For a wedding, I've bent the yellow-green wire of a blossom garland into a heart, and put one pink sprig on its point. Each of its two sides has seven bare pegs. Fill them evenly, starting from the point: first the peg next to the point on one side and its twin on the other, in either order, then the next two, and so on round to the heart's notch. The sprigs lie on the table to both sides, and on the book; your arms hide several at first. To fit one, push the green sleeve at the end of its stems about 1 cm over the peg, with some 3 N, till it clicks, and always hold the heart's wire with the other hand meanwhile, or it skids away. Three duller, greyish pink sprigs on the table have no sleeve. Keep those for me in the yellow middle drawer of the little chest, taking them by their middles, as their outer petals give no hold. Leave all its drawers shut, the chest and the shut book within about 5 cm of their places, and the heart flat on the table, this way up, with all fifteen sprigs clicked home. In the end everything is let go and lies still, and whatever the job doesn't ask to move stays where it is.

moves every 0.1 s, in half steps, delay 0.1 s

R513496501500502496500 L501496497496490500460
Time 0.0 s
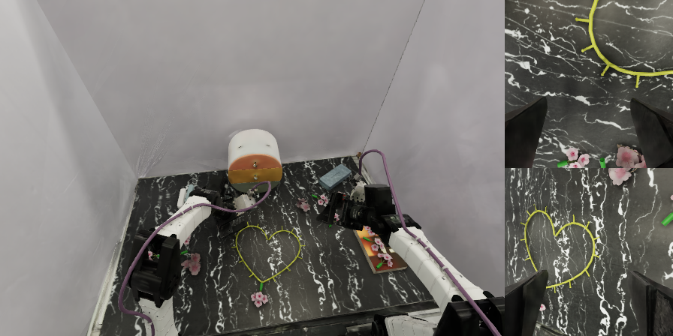C547 R560683358455563563586549512089 L472705367538589526532514406089

R527494502501504491500 L502492495491480499460
R566482508503508475500 L506486487482456498460
R601468516507512463500 L508480482474436500473
R632450523512514450500 L515478479473426498478
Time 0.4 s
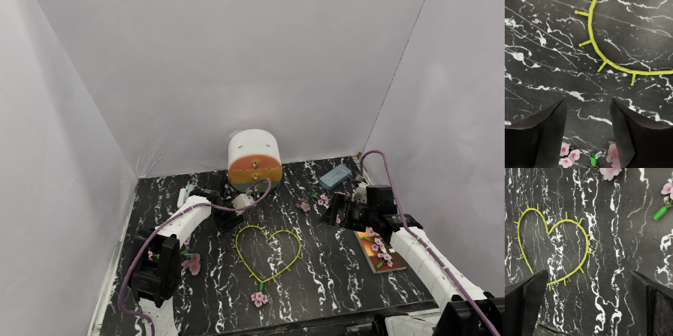C547 R565684357460567563589545509089 L471705365535590526543509410040

R648444525513514441500 L520482475473424498490
R641452519509512441500 L515492473476434499500
R631460515506510444500 L510494477480444499500
R608468511505508453500 L509494484487450499500
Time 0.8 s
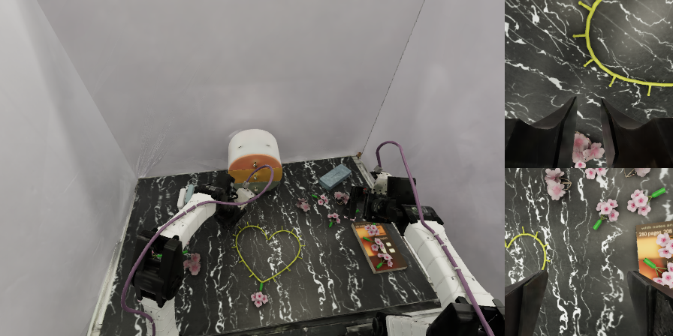C547 R585677361482570569597522502089 L473703362526593525569500428024

R592470511505506459500 L512494487489454500500
R566470510505504468500 L517498483487438501500
R550468512506502476500 L519500477485422500500
R533472513506500483500 L518508480485408500500
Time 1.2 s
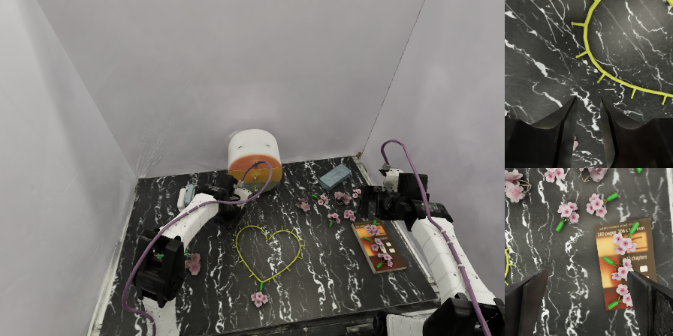C547 R596676361496572569600506499089 L474703359520595524585496447024

R522474511506500489500 L513514484485404500500
R515476511505500491500 L508520493487412501500
R513476510506500493500 L503524497490422502500
R511474511507502495500 L502518499494440502500
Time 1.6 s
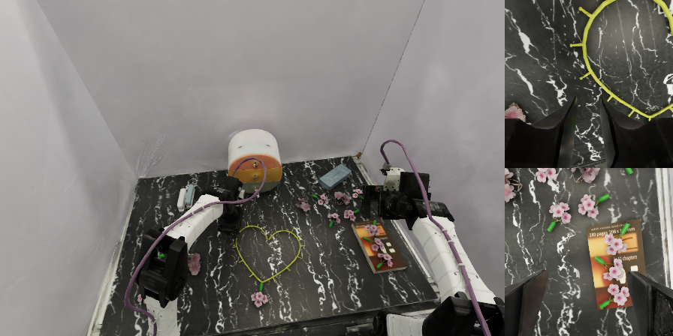C547 R598675361499572569600502500089 L476705356511596524598493481024

R511474511507502495500 L503512501497456503500
R510476509507502495500 L503506501499472503500
R507486506 L502506499500484504500
R503496503 L502504499500492504500
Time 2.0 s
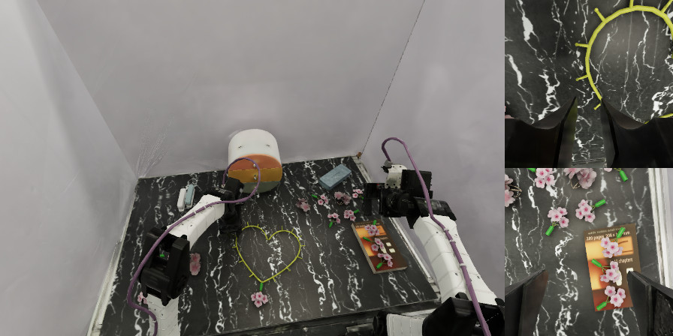C547 R599673363500571571600500499089 L476707356505597524600493506024

L501504497500496504500
L501504497
L501504497
L501504497
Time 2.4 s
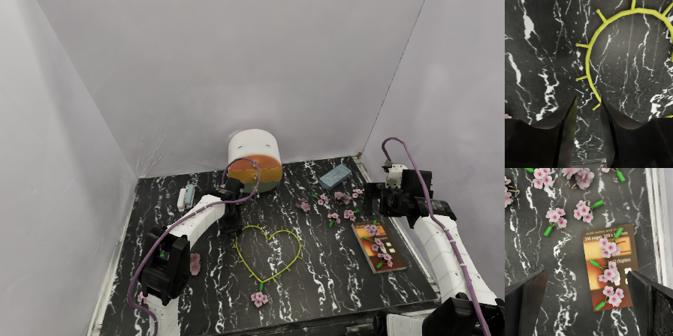C547 R600673363501570571600499499089 L476707356504597524599494509024

hold
hold
hold
hold
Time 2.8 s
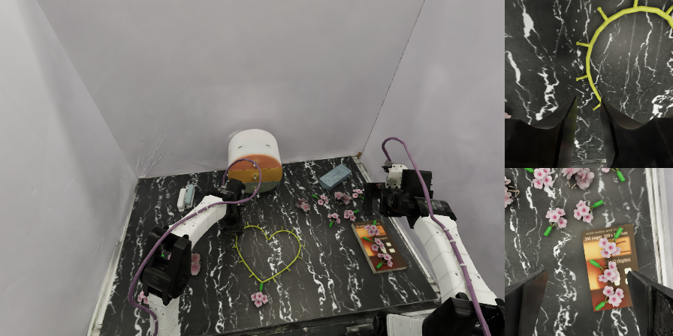C547 R600673363501570571600499499089 L476708356503597523599495509024

hold
hold
R502508510498506505460 L502492506
R504518520492512507460 L504486509498500501500
R510548548483532517460 L503502514
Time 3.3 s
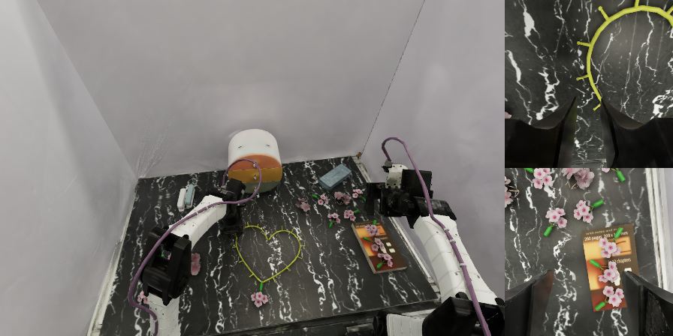C547 R600673363501571570600500499064 L476708356502597523600496509024

R512570568474550526478 L504522516496500501500
R518596588467572530484 L502546510493500503500
R516610599465586531494 L502560510493500503500
R513616592466596529500 L503548512496500500500
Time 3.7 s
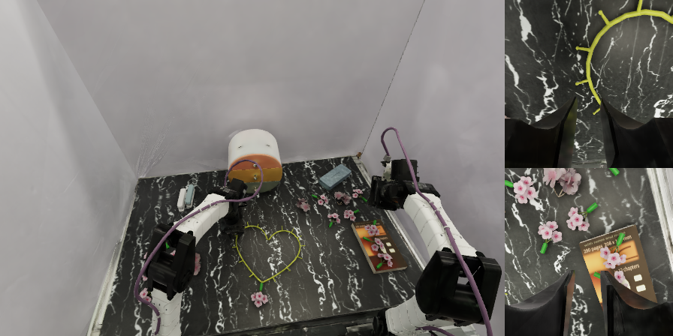C547 R604684375508580559597508476030 L476712356501598518600498509024

R514616578467602524500 L504532516
R512610551472600516500 L504512516
R509602529474594510500 L503506512
R503588501479580506500 L501506508
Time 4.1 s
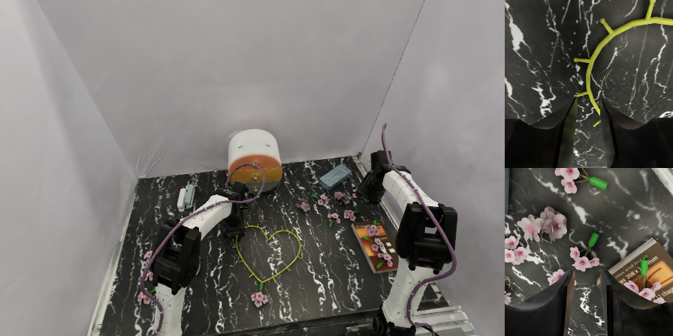C547 R606703391520589540576511436030 L477717357500599517600499509024

R500574489482568503500 L500506506
R502552482487552499500 L500506504
R499534481488540498500 L500506504
R497518482490526497500 L499506503
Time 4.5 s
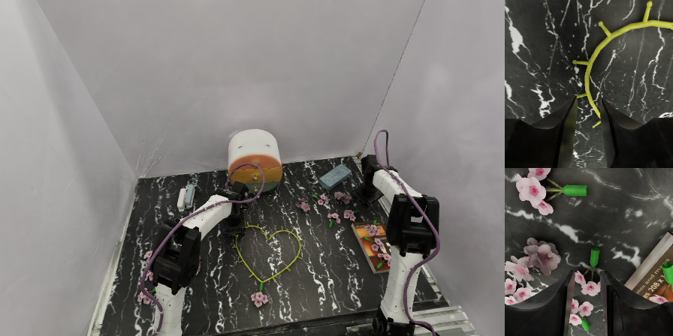C547 R607715393528592526554508416030 L477717358500598518600498509024

R496508480492516497500 L500504500
R496506478490510497500
R495508476490506497500
R493508477490504497500
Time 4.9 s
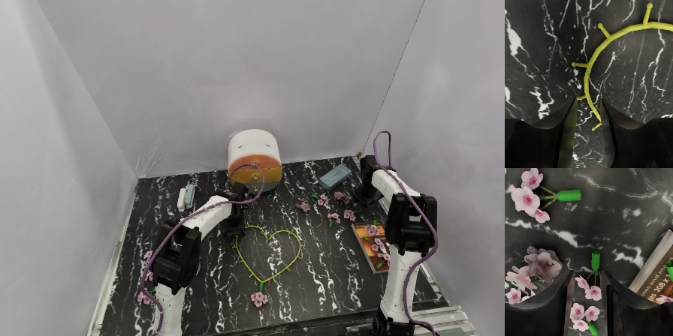C547 R608715394530592525548508413030 L477717358501598518600498509024

R493508477490504496500
R494508479490502497500
R497506482493502498500
R499506487
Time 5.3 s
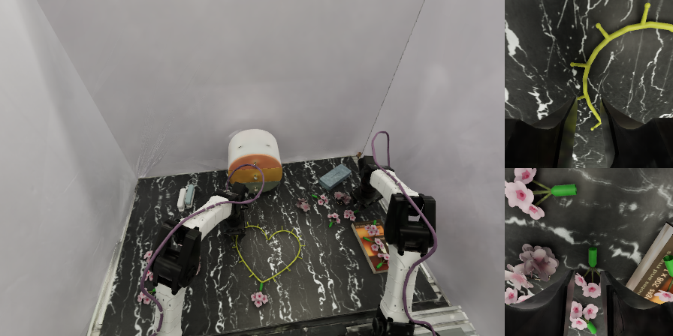C547 R607716392531592522547505412030 L477717358501598518600497509024

R503504492
R502504495
R502504495
R500504496
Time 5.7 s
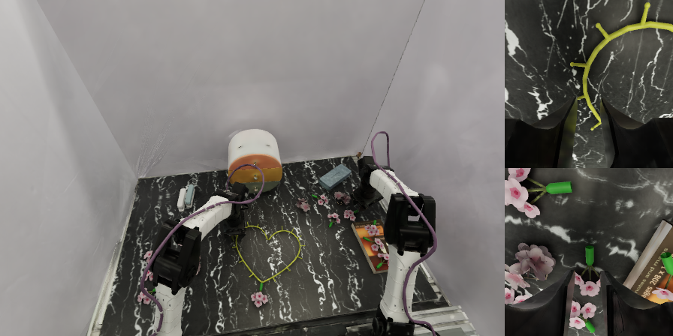C547 R607716391531593521546504412030 L477717358501598518600497509024

R501504497
R501504497
hold
hold
hold
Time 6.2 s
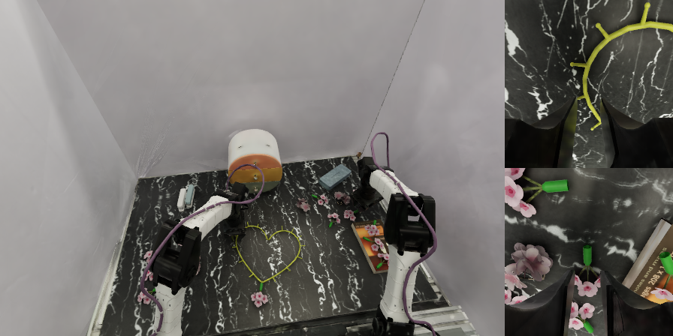C547 R607716390531593520546503412030 L477717358501598518600497509024

R501498504
R500498504
R496508506498498501500 L496508501497498503500
R492518507497496499500 L494518502495498504500
R494528507496496500500 L494528502493498505500
R494538507494498500500 L494536502493498505500
R495538509 L497534503495498504500
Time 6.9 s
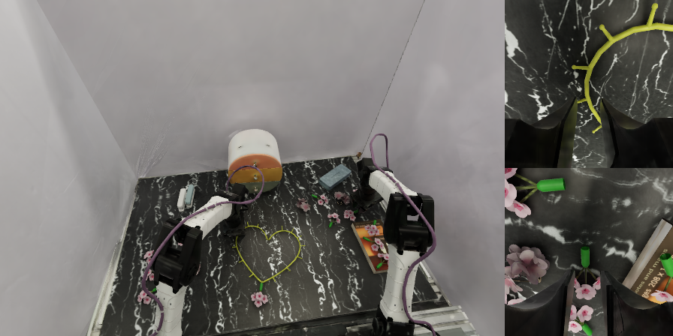C547 R606719390531593518546502411030 L477720357500599516600498509024

R496532510497498499500 L500528506
R495518515 L501520508499498503500
R495510515 L501516508
R495506515 L501512508
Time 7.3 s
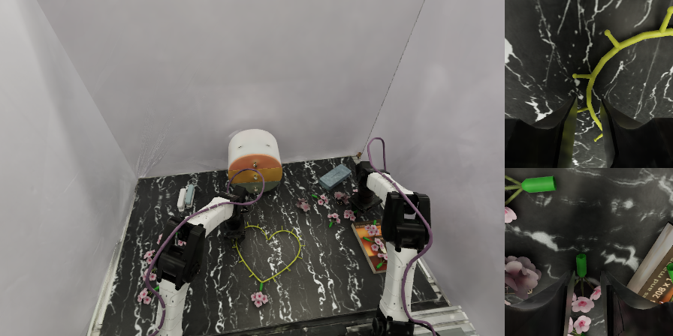C547 R606723389531594515546499411030 L476724357499599513600499509024

R494504513 L501506508
R496504512 L502504510
R496504512 L502502510
R496504510 L502502510
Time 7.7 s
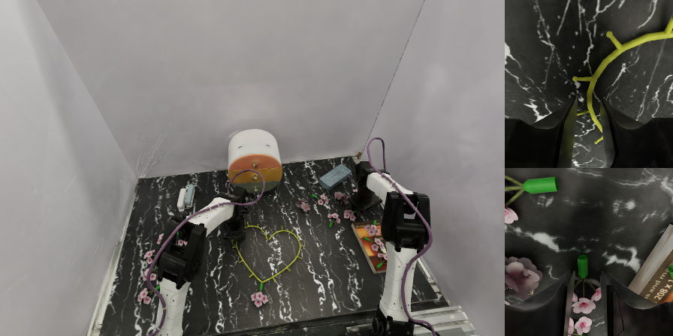C547 R606723390531594515547499412030 L476725357499599512600500509024

R497500510 L502500510
R499496509502498499471 L501500508503500501476
R501496508502498499471 L500500506503500501476
R502496506500498500483 L501500504502500499487
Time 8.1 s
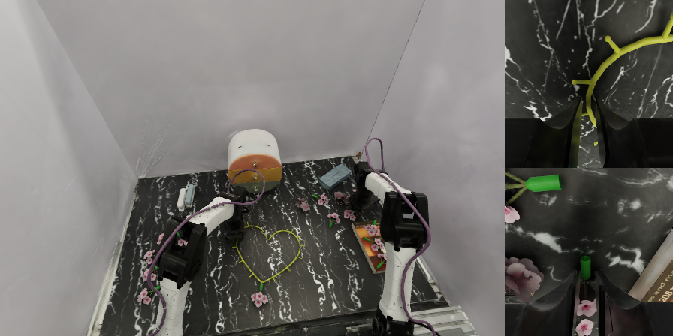C547 R606724390531594516547499412013 L477725357499599513600500510009

R501498502500500500492
R501498502500500500492
R499498498500500500492
hold
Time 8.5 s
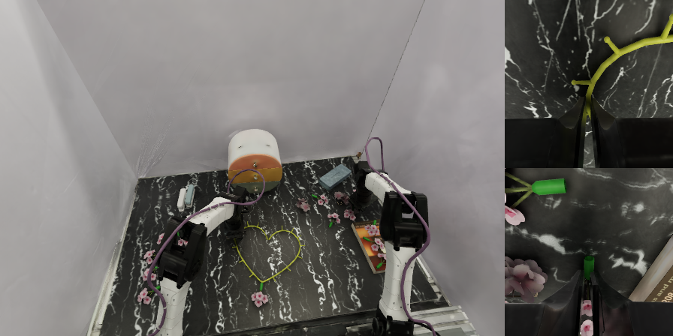C547 R606724391531593516547500412009 L477725358499599513600500510005

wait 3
R501482502504500500492
R500466504509500501492
R497428508515498500492
R493392509522494500492
R466366479515480500492
R437354445503466503492
R398382401488450507492
R373426365473440508492
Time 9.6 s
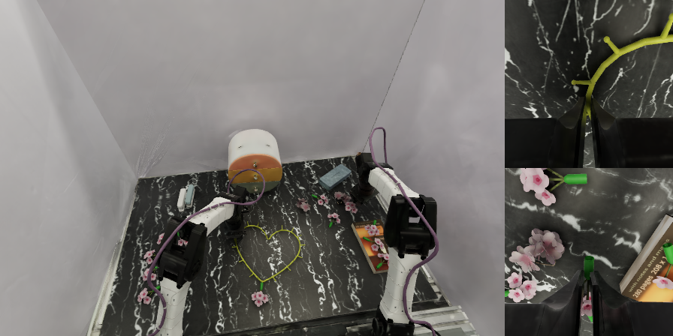C547 R604710392532591525552506415009 L477725358499599513600500510005

R361474344465434510492
R359494341463434510492
R361498344468434511492
R363492350473436513492
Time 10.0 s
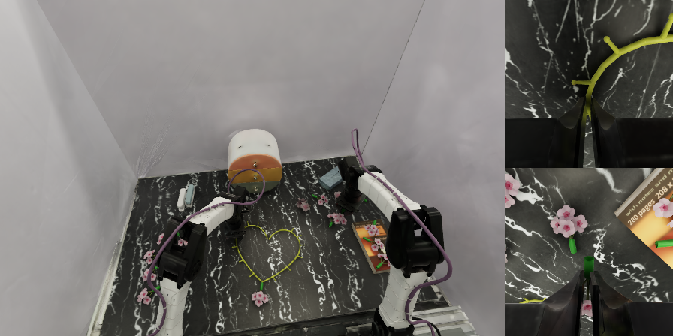C547 R580702372521595523578498438009 L477725358499599513600500510005

R364488354477436513492
R367488355478436515492
R369492354478438515492
R370494351478438515492
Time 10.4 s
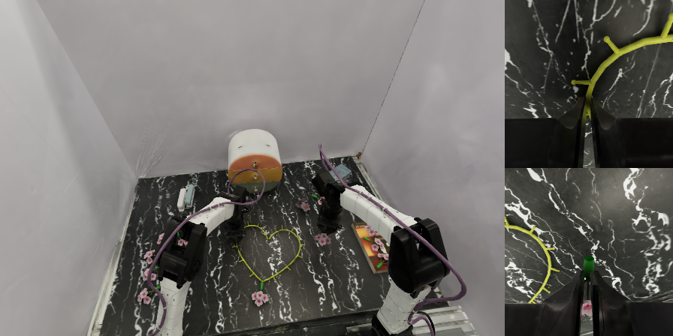C547 R558701353510598519595497468009 L477725358499599514600500510005

R372496351481438516492
R374496352483440516492
R381496358485442517492
R386496365485444517492
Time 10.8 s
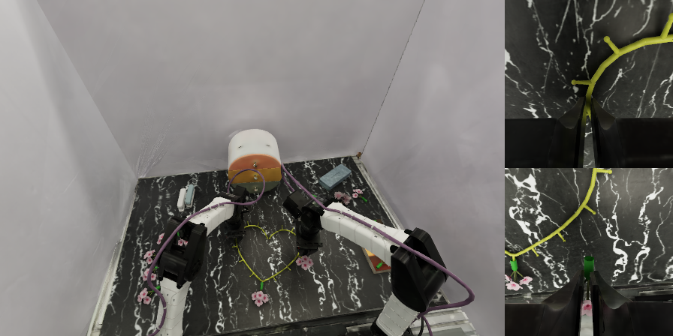C547 R535701333499599514600501502009 L477725358499599514600500510005

R406516387487448516492
R421534409490450517492
R451564448491456516492
R474588474493462514492
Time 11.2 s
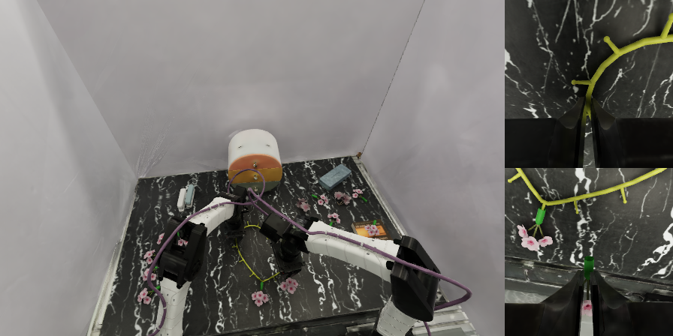C547 R520703317489599509595508530009 L477725358499599514600500510005

R489594489494472511492
R491586495496480510492
R487562501497488510492
R488544503499494509492
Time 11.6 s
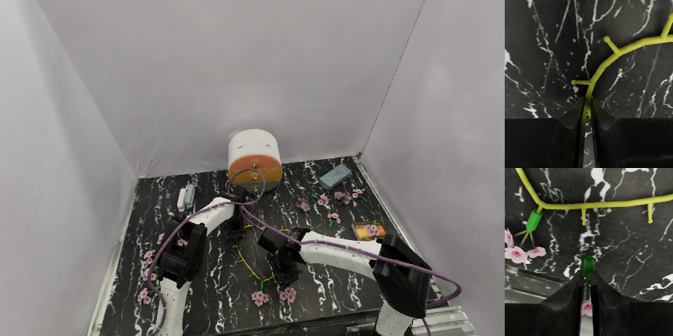C547 R519715315486599506590510542009 L477725358499599514600500510005

R490534502499496509492
R497530499498498507492
R501528497497498503492
R500526496
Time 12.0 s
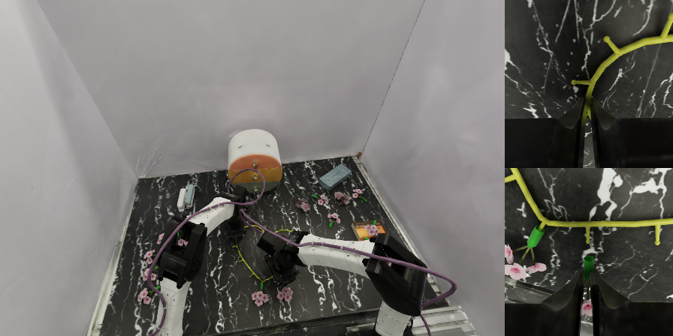C547 R516719316483598508589512544009 L477725358499599514600500510005

R504522494494498502492
R506518493494498502492
R508514493494498502492
R508512488494498500492
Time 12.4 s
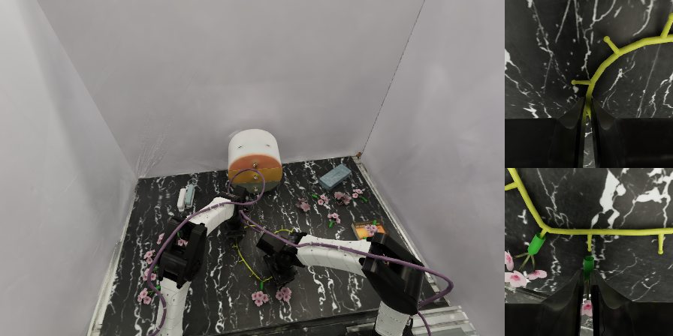C547 R516721317482598509589513544009 L477725358499599514600500510005

R510512487494498500492
R510512487494498500492
R509510490494500500492
R504504494
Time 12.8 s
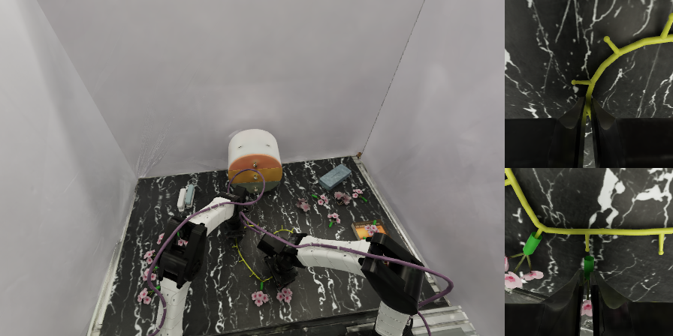C547 R517722316482598508589512545009 L477725358499599514600500510005

hold
hold
hold
hold
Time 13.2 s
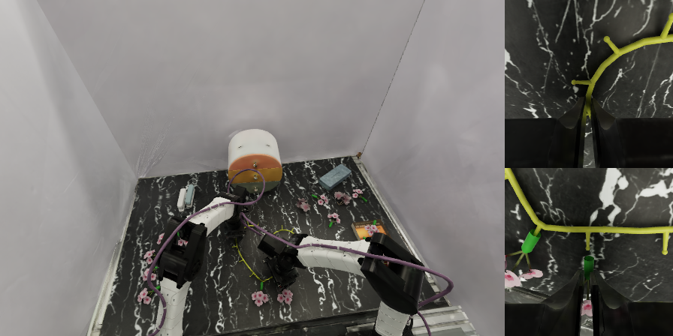C547 R517722315482598506588514545009 L477725358499599514600500510005

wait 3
R500500504
R497500508
R496500510503502501492
R493502514
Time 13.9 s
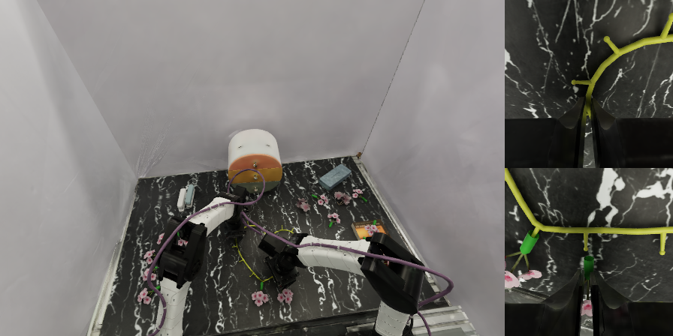C547 R517722316482598506589514544009 L477725358499599514600500510005

R491502510
R493502509
R494500507
R493500505
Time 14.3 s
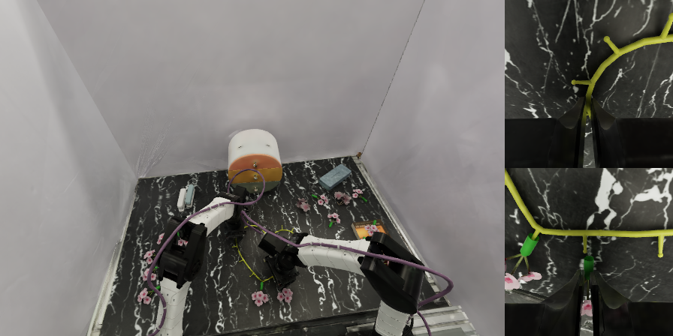C547 R517722317481598507589514544009 L477725358499599514600500510005

R493500505
R493500505
R493500505
R493498505
R491496506
R491494506
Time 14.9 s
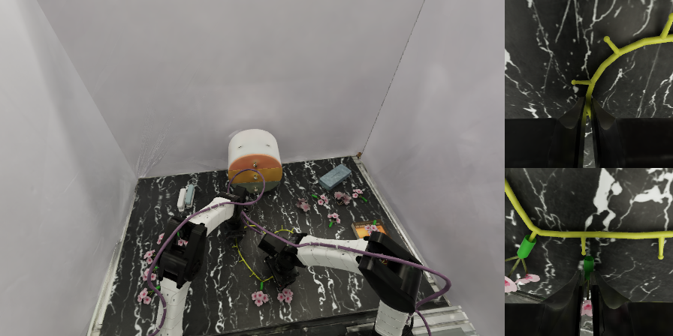C547 R517723316482598506589514544009 L477725358499599514600500510005

R491494506
R495496504
hold
hold
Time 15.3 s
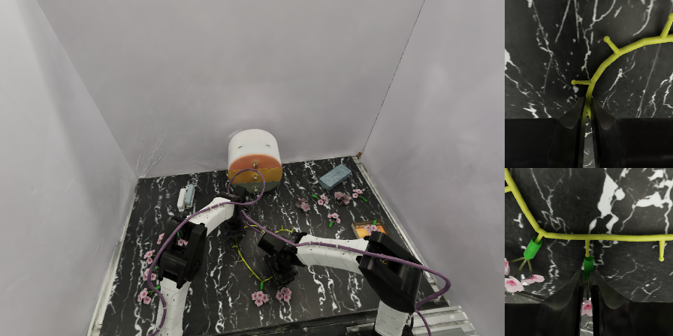C547 R516722317481598507589514544009 L477725358499599514600500510005

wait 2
R497500508505500502492
R491500514510498504492
R488498520512498504492
R492500523514498503492
R494500522513498501492
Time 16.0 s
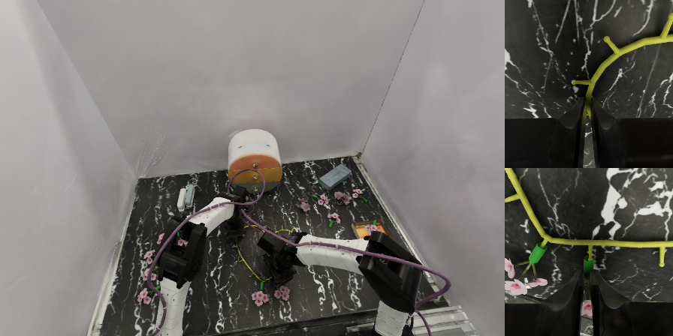C547 R514722319479597509588515545009 L477725358499599514600500510005

R492498523514498503492
R465484548526500516492 L505518464482502498497
R439466574536504526492 L513534430464506495497
R414446603550508538492 L526526402452508489497
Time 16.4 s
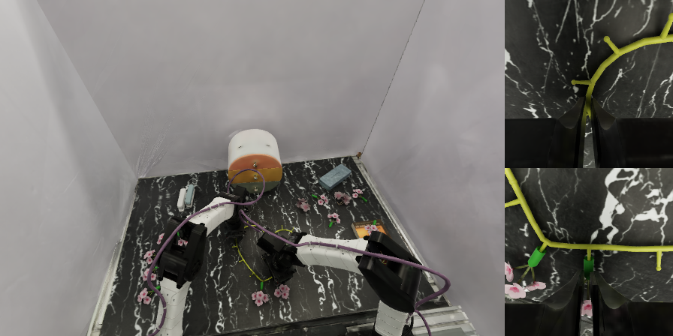C547 R514722320479597511588514546009 L477725358499599514600499510005

R386426631564512552492 L532520375440510485497
R379418639567512555492 L536516369437512482497
R373410645569514559492 L540514362434512481497
R379412634564512558492 L543514360434514481497
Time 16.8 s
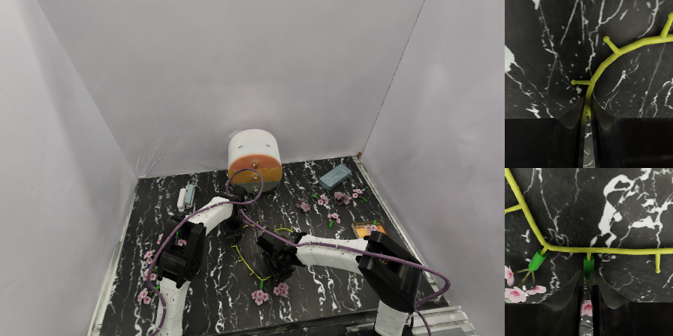C547 R514722322478596514588513547009 L476725358500599513599499511005

R380412632562512557492 L545514359435514483497
R399430609552510548492 L537518382445512487497
R418448586541508538492 L529524405456510492497
R434458567531508531492 L522528420464508495497
R448470549522506523492 L515532436469508497497
R461476533516504517492 L512530450477506501497
R473484519510504513492 L508528465484504502497
R484490509506504509492 L506522476488504503497
R495494498500504504492 L503516486493504505497
R497498493496502501492 L504508490497502503497
R504500488496502500492 L504500499501502502497
R502500488 L505500496
R503500490 L505500496
R503500490 L505502496
R503500490 L505502496
R503500490 L505500496
R503500490 L505502496
R503500492 L505502496
R506500493 L505502496
R506500493 L505500496
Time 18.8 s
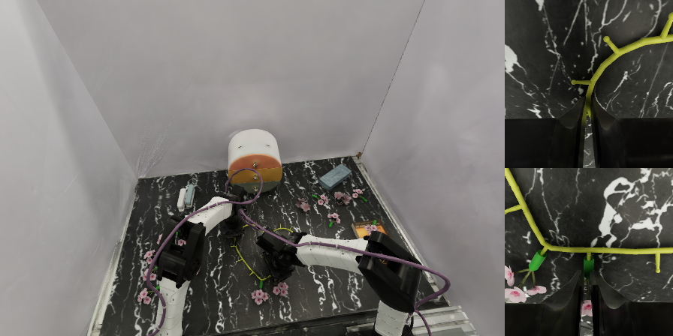C547 R513722322478596515588513546009 L476725359500599513599499511005

R506500493 L505500496
R507500495 L505500496
R507500495 L505502496
R507500495 L505500496
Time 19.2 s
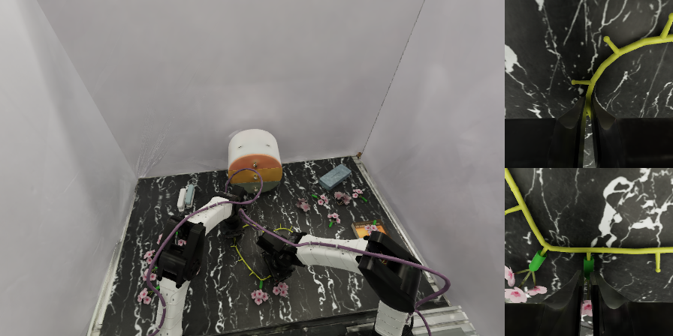C547 R513722322478596515588513545009 L476725359500599513599499511005

R506500493 L505500496
R507500495 L505502496
R505500496 L505502496
R505500496497500499514 L502496499499502503519
R505500496497500499514 L500492500499502503519
R504498499500500500513 L500484500499502503516
R498494505 L504476499
R489478511507500508500 L505460502504502499500
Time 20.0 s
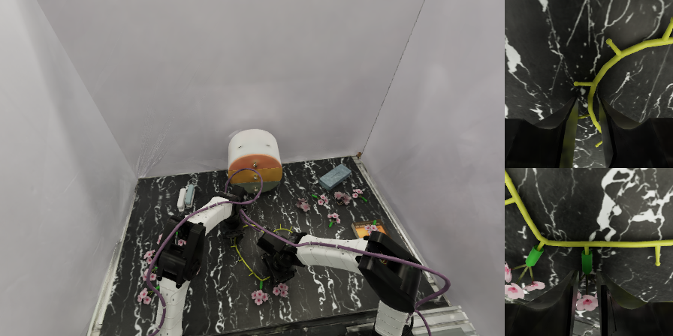C547 R515723320479597512588513545022 L475725359498599514599500511022

R484462515511500513500 L507444506507502497500
R480428521517498521500 L503408507517502493540
R480404525521496526500 L499374509527502492540
R493404537517486517500 L461354488535500495536
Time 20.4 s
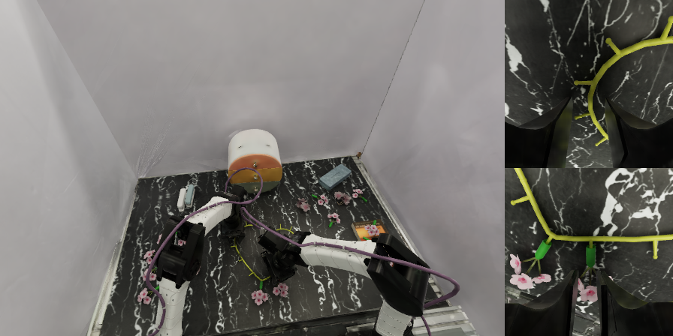C547 R513717321474595516588516546022 L475722359499599516599499511047

R508414548513478506500 L421354465539498502510
R525440591507462491500 L379376445540496508506
R532456625507448484500 L353392449543494511500
R539480652505436479500 L343404457544494513500
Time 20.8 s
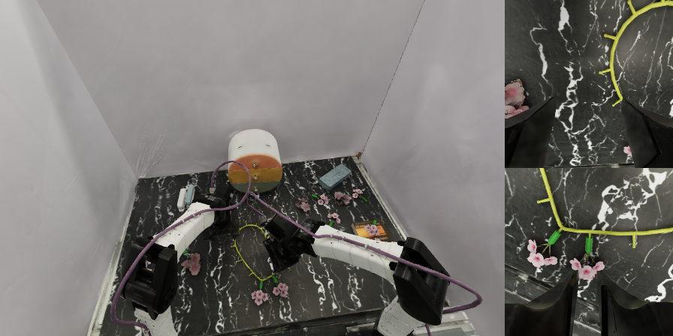C547 R515704329469593518583517553022 L464704351498595532599497514070

R546504658500426474500 L344408459546498512500
R547518651499420475500 L349410461546500514500
R546518648497418477500 L351412460546502514500
R539538620496418480500 L368420464542506513500
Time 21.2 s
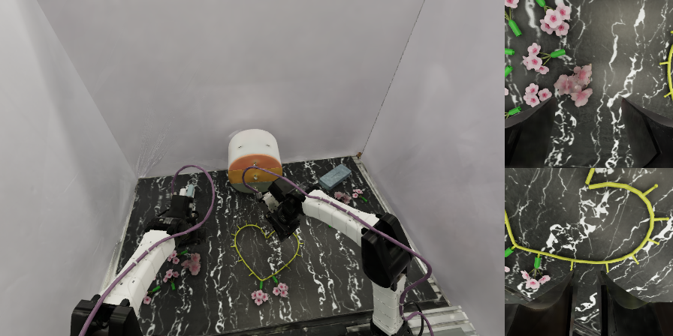C547 R521702355475596511568509573022 L438693342489586550597499522070

R532558597495420483500 L386426468537510511500
R521576554494430485500 L416438478532514509500
R512582530493440488500 L436448485526518507500
R502562516496454495500 L464460495519520505500
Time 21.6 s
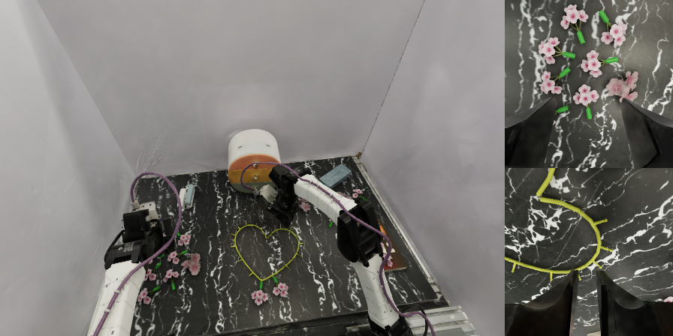C547 R526710369481598501542507590022 L417684334481576563596501528070

R497542519500468500500 L479466502517518504500
R491524521503478503500 L497472508512518502500
R490516519503486503500 L506476510511516500500
R490516519503490503500 L506476510509512501500
